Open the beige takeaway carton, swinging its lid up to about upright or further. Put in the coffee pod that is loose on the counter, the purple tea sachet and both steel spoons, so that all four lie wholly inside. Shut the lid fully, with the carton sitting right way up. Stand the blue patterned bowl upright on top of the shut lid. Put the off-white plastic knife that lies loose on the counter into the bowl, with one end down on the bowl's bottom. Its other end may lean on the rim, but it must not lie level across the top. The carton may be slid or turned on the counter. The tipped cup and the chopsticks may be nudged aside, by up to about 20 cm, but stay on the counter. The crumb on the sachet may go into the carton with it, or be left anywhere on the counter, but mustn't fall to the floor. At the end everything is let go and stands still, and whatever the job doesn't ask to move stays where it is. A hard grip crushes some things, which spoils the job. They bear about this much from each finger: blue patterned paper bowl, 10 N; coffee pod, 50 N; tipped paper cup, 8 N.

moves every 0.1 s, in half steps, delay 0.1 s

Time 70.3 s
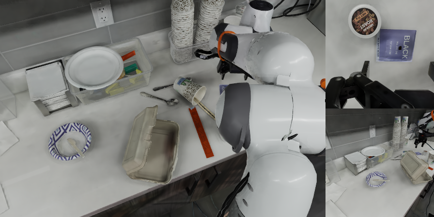C558 R574709414500600499400500503088e553597306

R500502496
R500502496
R500522496
R498542496
R498560500
R499574508
R499582514506502499500
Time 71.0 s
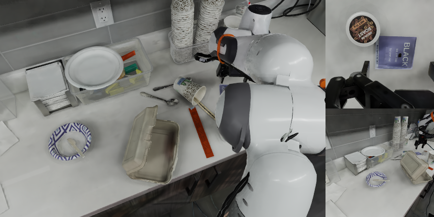C558 R574713411500600497400500503088e553597306

R498586518506502499500
R498568520506502499500
R498550522506502499500
R498534522508502499500
R500524522508502499500
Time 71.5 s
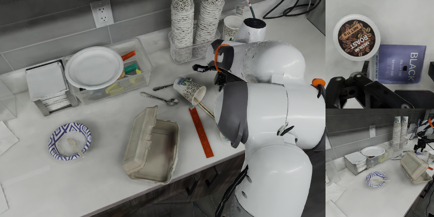C558 R574725411500600497400500503088e554601310

R498522522506502499500
R498522520506502499500
R498524520506502499500
R500526522506502499500
R500524520506502499500
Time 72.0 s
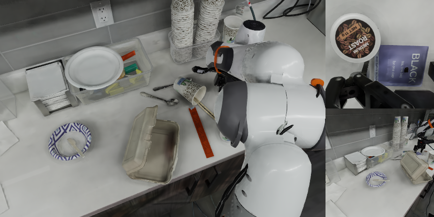C558 R574726411500600497400500503088e554602311

R498522522506502499500
R498518522506502499500
R498514522506502499500
R500514522506502499500
R500514522506502499500
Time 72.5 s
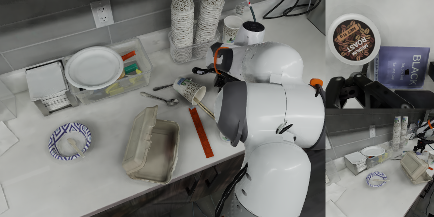C558 R574727411500600497400500503088e554602311

R498512518
R497510514
R499504512
R499504508
R500504504
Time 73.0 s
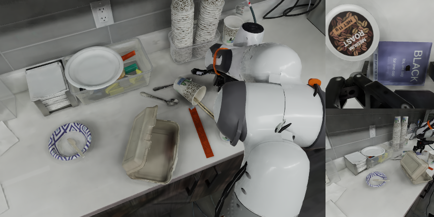C558 R574729413500600500400500503088e554603312

R500504502
R502504502
R502504502
R502504500
R502504500
R502504498
R502506498500500500460
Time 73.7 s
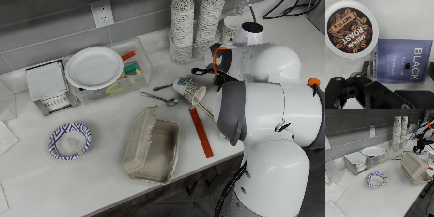C558 R574729414500600500400500504088e554604312

R502508498500500500460
R502508496500500500460
R503516490498500498460
R503516490498500498460
R503516490498500498460
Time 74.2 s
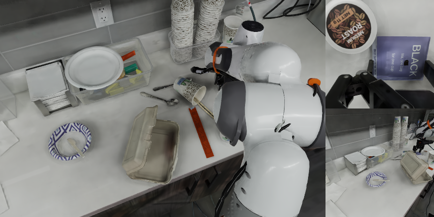C558 R573727415500600501400500504076e554603312

R503516490
R503516490
R503516490
R503516490
R503516490
R503516490
R494494499
R486474505
R479442508498496498490
R472410507498494498490
R477376490496486498490
R481350472494480499490
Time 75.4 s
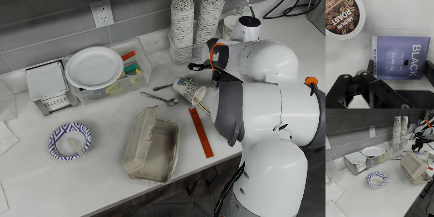C558 R570723418500600502400500502076e552602311

R470346438494466499490
R460350411496452498490
R434392374496436496490
R417430339494424497490
R405462316493416495490
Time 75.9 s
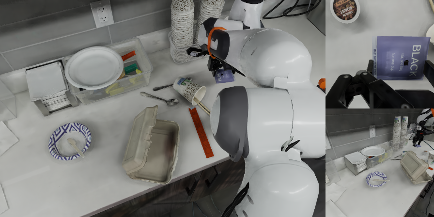C558 R561701413498600502402499480076e549592300

R402478308495412492490
R404482310499412492490
R408482314503412494490
R411482315505412493490
R413482317506412495490
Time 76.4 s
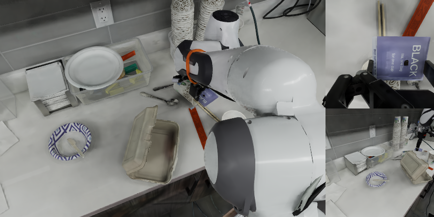C558 R541699388498600498421497438076e544581282

R411484319506414495490
R409488324506416497490
R414502335506428499490
R421514347506440499490
R429530362506454497490
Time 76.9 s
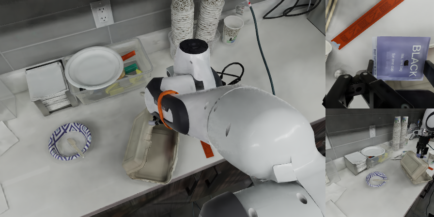C558 R518699358499600497465497406076e539575259

R434540378506464495490
R430532416503474486490
R423520451500484476490
R418502483499492468490
R414494504499496464490
